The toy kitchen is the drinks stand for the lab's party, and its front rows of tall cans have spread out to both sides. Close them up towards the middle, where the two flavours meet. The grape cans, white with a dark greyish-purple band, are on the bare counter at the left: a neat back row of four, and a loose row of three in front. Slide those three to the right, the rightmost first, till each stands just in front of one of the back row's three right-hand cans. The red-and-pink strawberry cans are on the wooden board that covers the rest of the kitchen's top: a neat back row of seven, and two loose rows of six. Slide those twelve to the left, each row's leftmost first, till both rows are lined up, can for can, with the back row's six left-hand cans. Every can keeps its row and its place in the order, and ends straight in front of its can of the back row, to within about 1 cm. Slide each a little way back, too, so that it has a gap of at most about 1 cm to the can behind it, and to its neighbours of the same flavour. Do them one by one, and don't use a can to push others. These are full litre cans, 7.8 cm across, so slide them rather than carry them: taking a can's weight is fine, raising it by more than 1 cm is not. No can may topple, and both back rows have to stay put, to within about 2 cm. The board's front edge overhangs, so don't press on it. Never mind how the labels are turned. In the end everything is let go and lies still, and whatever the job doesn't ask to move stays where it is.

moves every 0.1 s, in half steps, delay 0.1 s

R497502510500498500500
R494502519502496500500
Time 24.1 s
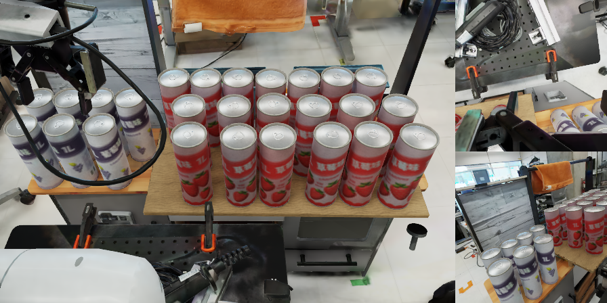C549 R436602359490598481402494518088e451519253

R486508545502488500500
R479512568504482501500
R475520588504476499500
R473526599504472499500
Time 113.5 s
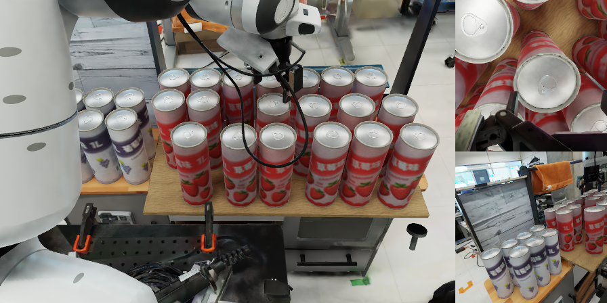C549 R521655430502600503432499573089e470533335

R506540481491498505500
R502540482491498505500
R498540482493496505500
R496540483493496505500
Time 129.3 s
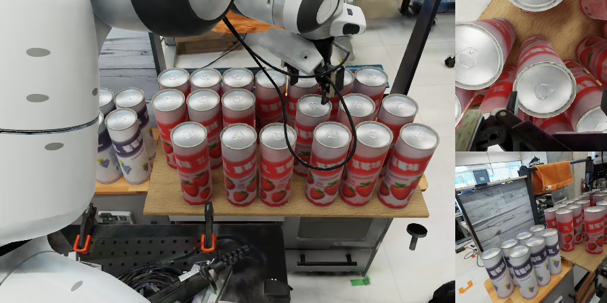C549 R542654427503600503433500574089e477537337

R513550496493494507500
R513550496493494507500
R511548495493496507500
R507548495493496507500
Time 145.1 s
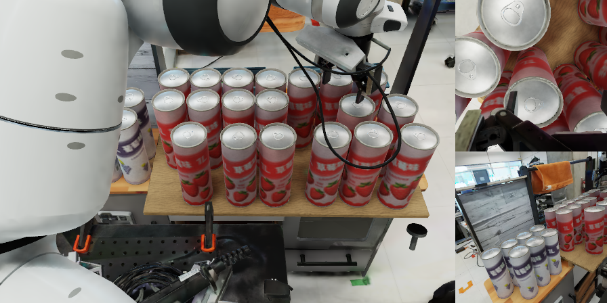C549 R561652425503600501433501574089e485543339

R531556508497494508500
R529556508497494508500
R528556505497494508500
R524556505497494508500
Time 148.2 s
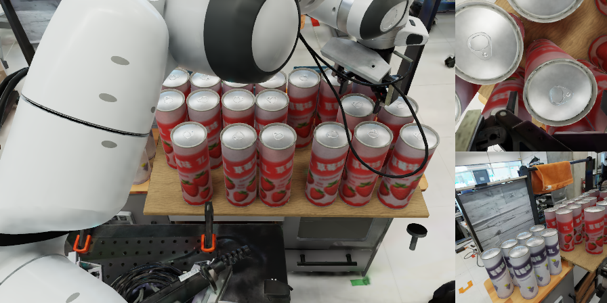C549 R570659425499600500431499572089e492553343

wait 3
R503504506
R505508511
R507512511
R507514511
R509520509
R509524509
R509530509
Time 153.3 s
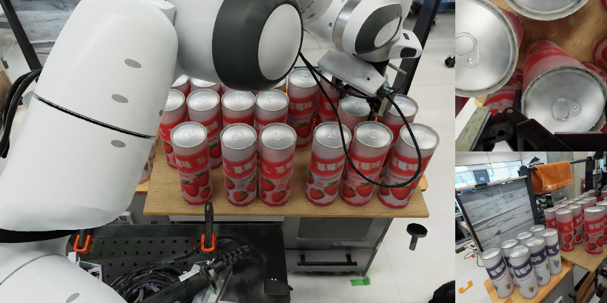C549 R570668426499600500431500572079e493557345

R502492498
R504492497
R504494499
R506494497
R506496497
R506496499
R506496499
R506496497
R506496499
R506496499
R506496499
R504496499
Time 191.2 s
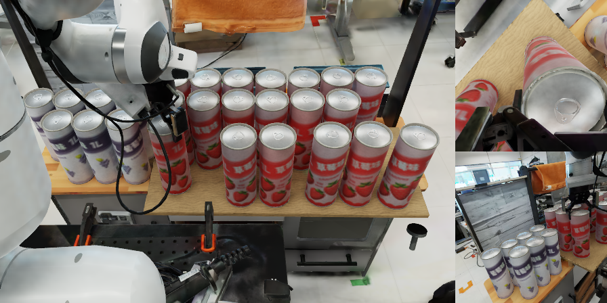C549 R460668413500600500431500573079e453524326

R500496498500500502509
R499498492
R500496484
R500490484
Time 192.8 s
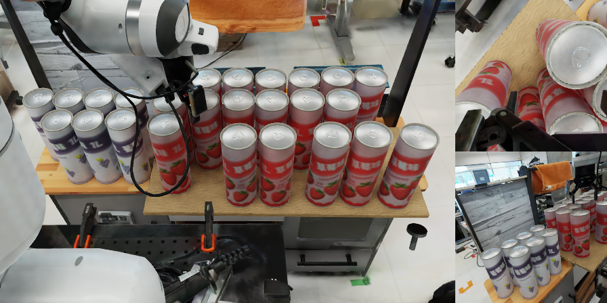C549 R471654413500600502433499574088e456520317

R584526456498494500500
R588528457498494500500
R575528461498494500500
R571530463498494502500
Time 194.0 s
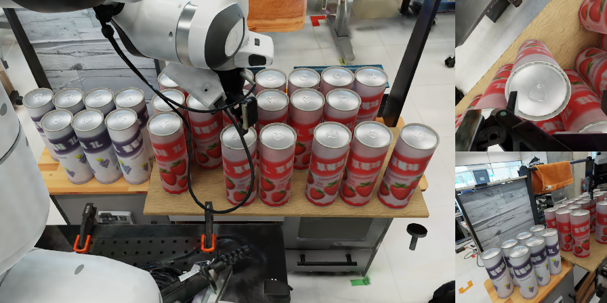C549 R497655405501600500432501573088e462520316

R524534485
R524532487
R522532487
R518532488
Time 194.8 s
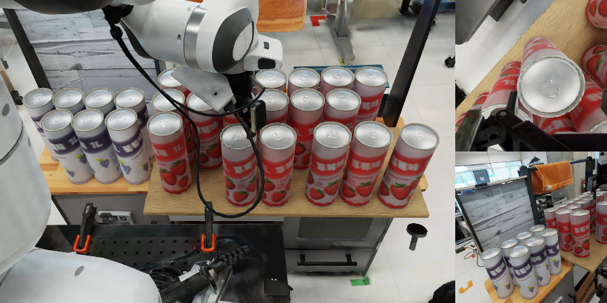C549 R501656404500600500432500573088e463520317

R509530493
R509530493
R509528493
R509526491
R507518493
R501510494
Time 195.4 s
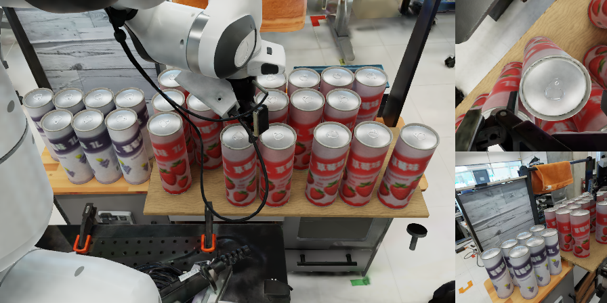C549 R502659403500600500431500573088e463521318

hold
R496496498
R496494499
R496494499
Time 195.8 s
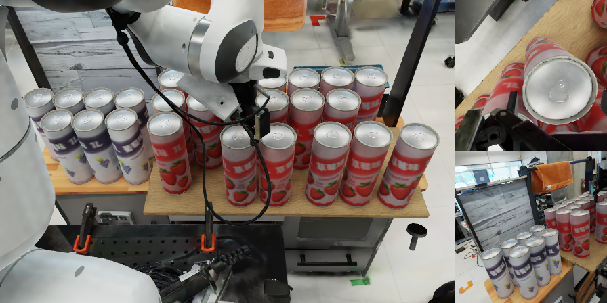C549 R502660403500600500431500572088e463521320

R496494499
R496494499
R496494499
R496496498
R496496498
R496498498
hold
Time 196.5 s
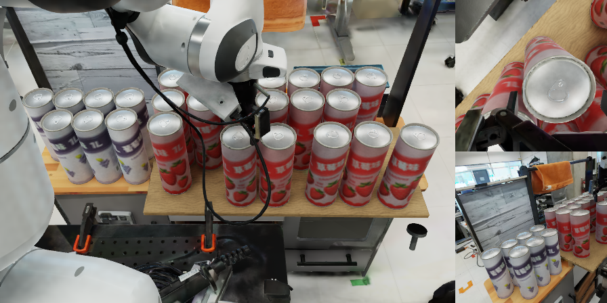C549 R502660403500600500431499572088e463521319

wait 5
R502504500
R504508502
R504512502
R503514504
R503520504
R505524505
R505530505
R505532507
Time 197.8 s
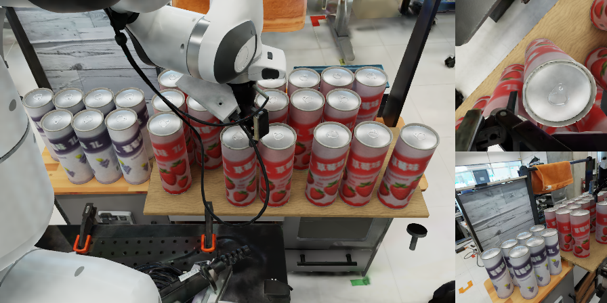C549 R502661402499600500431500573088e463521319

R505530507
R505530507
R505530507
R505526507
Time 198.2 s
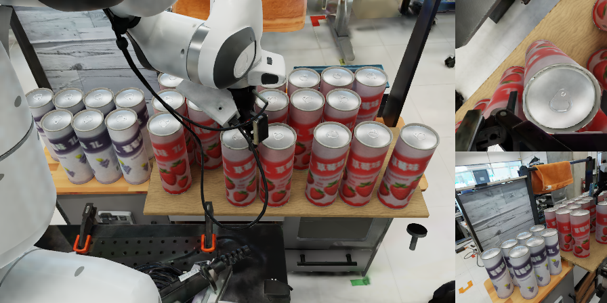C549 R501663402499600500431500573088e463522321

R505526507
R505526507
R507524507
R507522507
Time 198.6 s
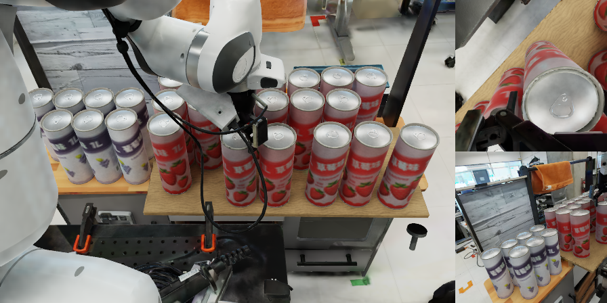C549 R501665402499600499431500573088e464523322

R507518507
R507516507
R507514507
R507512507
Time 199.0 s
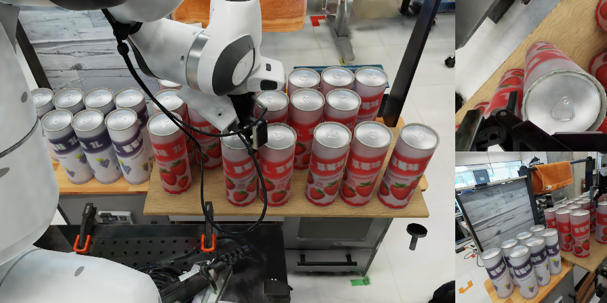C549 R501667402499600500431500573088e464523323

R507512505
R505508505
R505504505
R503500504
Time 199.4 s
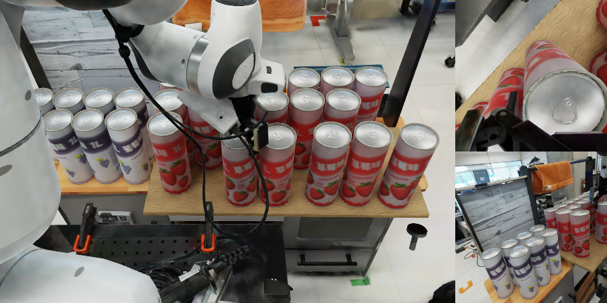C549 R502668402500600500431500572088e464524324

R501498504
R501498504
hold
hold
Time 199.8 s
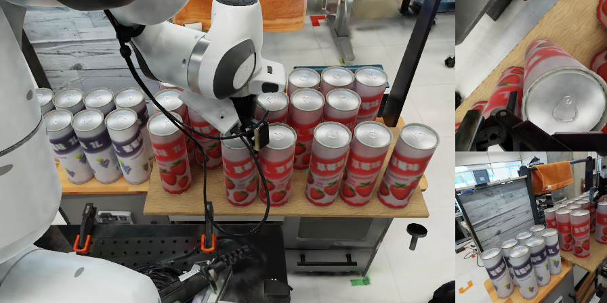C549 R502668403500600500431499572088e464524325

hold
hold
R498500498498500500483
R498498498498500500483
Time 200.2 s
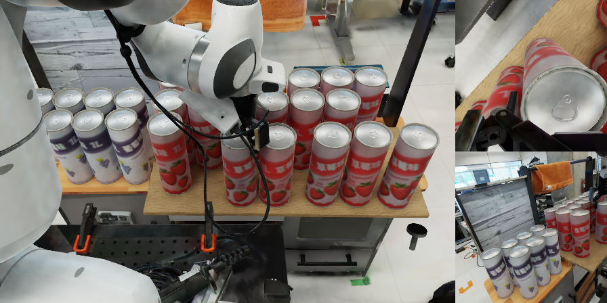C549 R502668403500600500431499572087e464524325

R498498500498500500485
R498498498498500500492
R498498498498500500492
R498498498498500500492
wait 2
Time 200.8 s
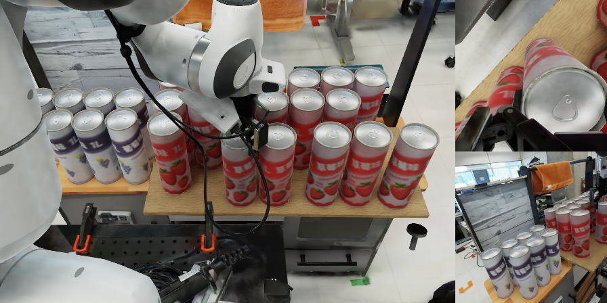C549 R502668403500600500431500572079e464524325

hold
hold
R500496498
R500492498
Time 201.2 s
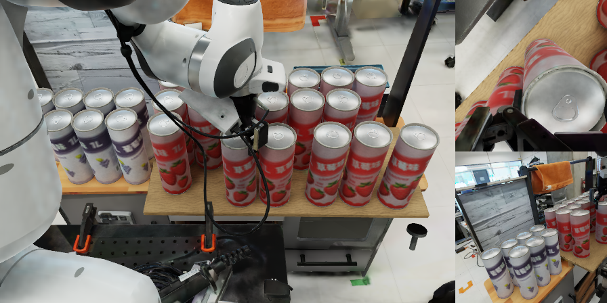C549 R502668403499600500431500572079e464524325

R500488498
R500486498
R502486498
R502486498
R502486498
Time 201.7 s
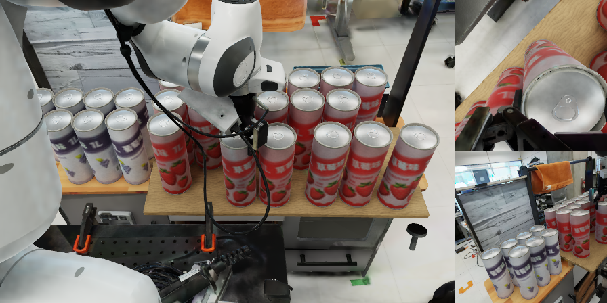C549 R502668403499600499430500572079e464524325

R502486500
R504486501
R504486501
R504488501
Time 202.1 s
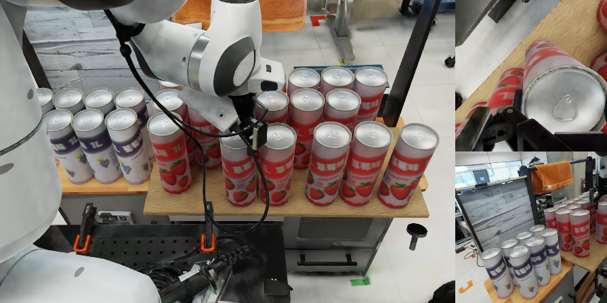C549 R502668402499600499431501572079e464524325

R504488502
R501490504
R499490506
R497492506
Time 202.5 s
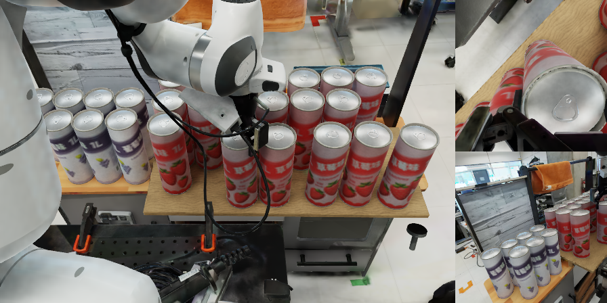C549 R502668402500600498431501572079e464524325

R498496504
R498496504
R499498504
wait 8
R491500505
R485502506
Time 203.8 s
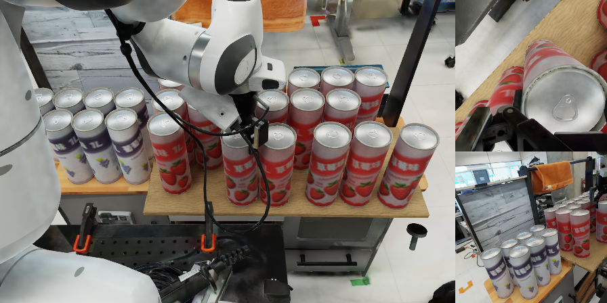C549 R502667403500600499431501572079e464524324

R468502512
R456504517
R443504523
R436506526
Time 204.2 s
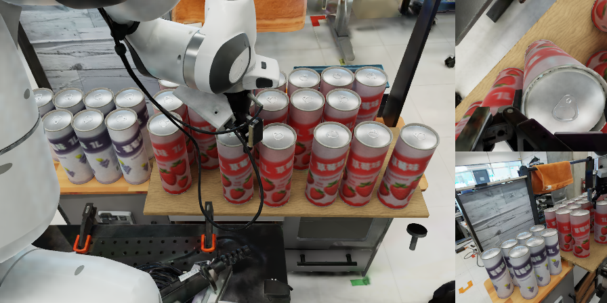C549 R499667404500600499431501572079e463524325

R434506528500500502490
R440508527
R459508521
R465506520
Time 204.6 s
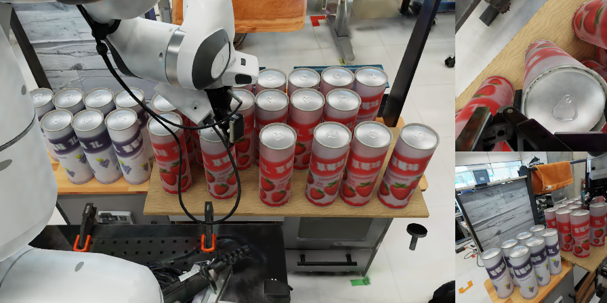C549 R490667407499600499431500572079e460524325

R471504521
R475504521
R475504521
R477504521
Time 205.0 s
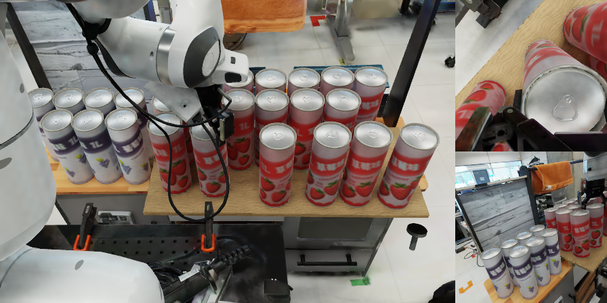C549 R484667409499600500431500572079e459524325

R479504520
R486506516
R488506515498500502490
R490506515
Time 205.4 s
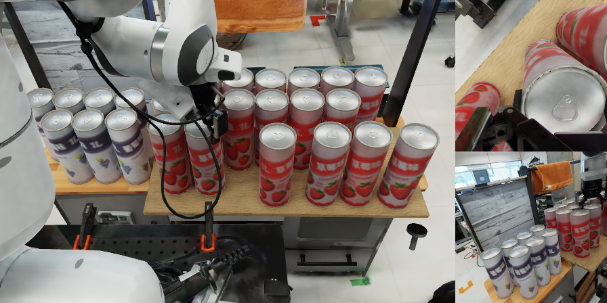C549 R482667410499600500431499572079e458524326

R492506513
R492506513
R495508511
R495510511
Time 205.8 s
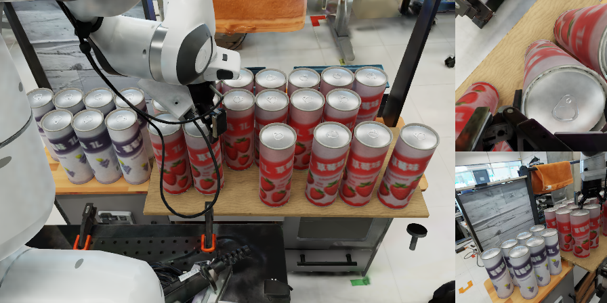C549 R481667411499600500431499572079e458524326

R495512509
R495514509
R497514510
R497514510
R497512510
R497512510
R497512510
R497512510
R499510508
R501506504
hold
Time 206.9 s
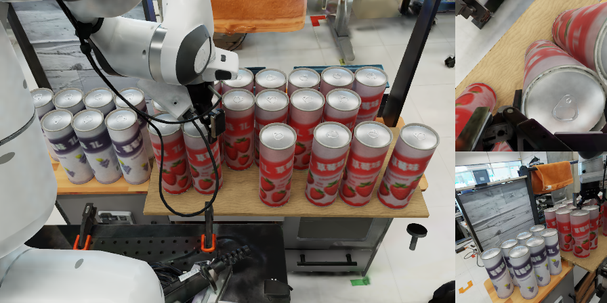C549 R480668412499600499431500572079e458525327

hold
hold
hold
hold
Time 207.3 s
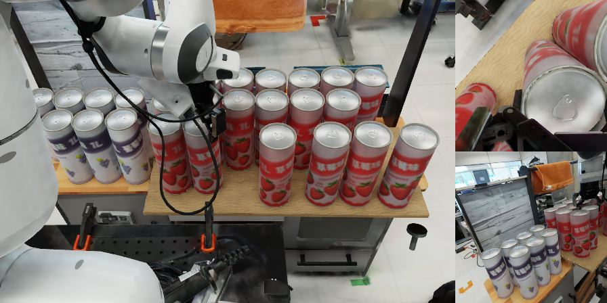C549 R481668412499600499431500572079e458525328

R498498498500500500514
R498498498500500500509
R498496498500500500509
R497498492
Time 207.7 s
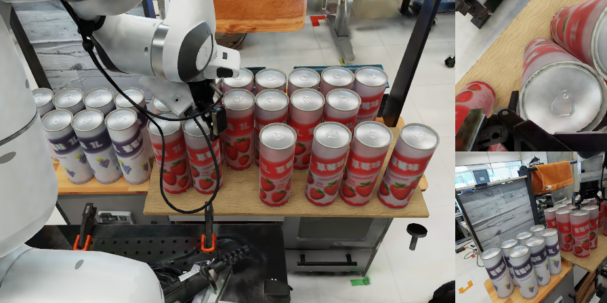C549 R481667414499600500431499572087e458525328

R496498481
R496494481
R495484479
R495474479
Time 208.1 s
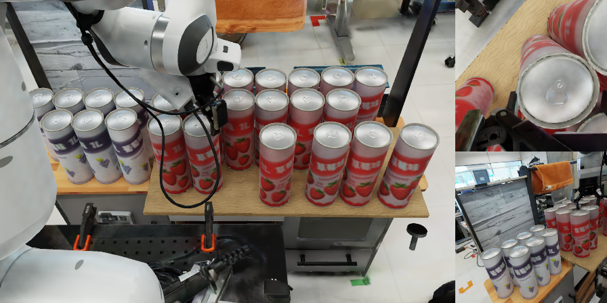C549 R481664415498600501431498573088e458524326

R496466481
R498464482
R513472475494498497500
R530484470494498497500
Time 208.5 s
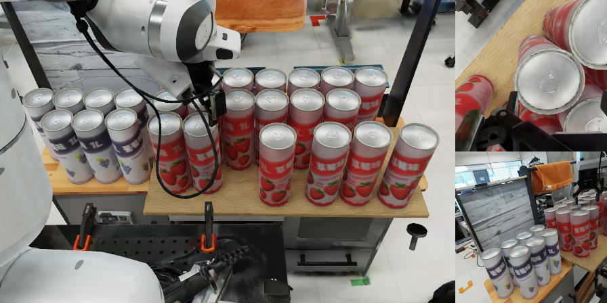C549 R480656415497600502431497573088e458522321

R559502463495500495500
R582516458495498495500
R572524459493496495500
R576528457492494497500
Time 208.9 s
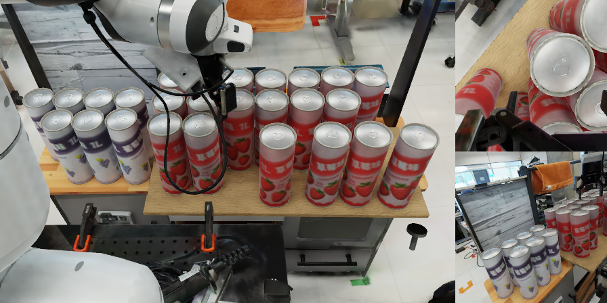C549 R487653413497600502433497574088e460520318

R580532458494492497500
R575532461494492497500
R583536462494494497500
R587540463494494497500
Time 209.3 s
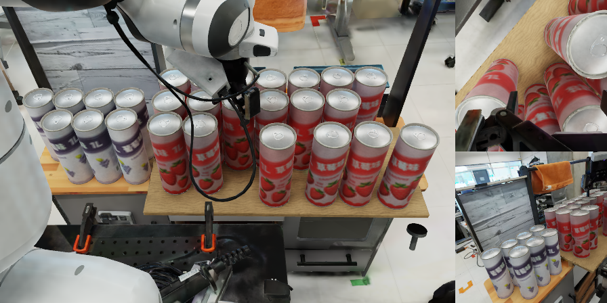C549 R499653409498600502433497574088e462520318

R574540469494494497500
R572542473494494497500
R563542478496494498500
R555542479496494498500
